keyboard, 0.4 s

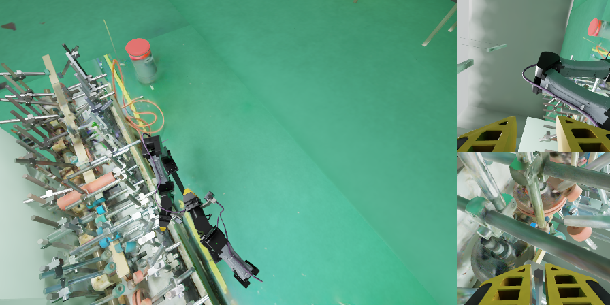R -361 1294 231, -16 47 -87, 15 -86 -49, 6. L -179 967 331, -42 -7 91, 14 98 14, 25. Camera 2270, 0 88 48, 100 0 0

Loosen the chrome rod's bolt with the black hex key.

R> a11 w20 q13 x6
